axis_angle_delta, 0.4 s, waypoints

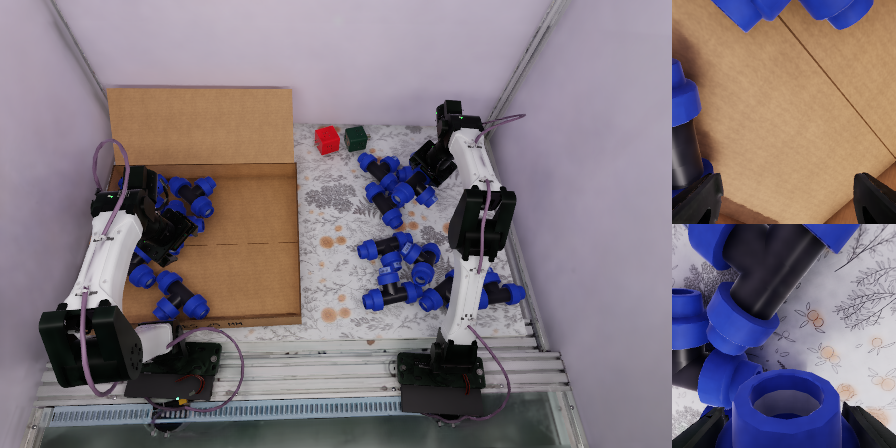R 494 -277 113, 20 11 -97, -64 -74 -22, 55. L 221 304 147, 21 -18 -96, 78 -56 27, 63. Camera -182 3 989, 50 -5 -87, 3 -100 7

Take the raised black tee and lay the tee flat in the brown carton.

right position: 1.2 7.1 6.5; rotation: 0.81 -0.58 -0.04 20.2; gripper: 4.0
left position: 4.3 -5.5 5.4; rotation: -0.72 -0.69 -0.03 20.3; gripper: 6.2
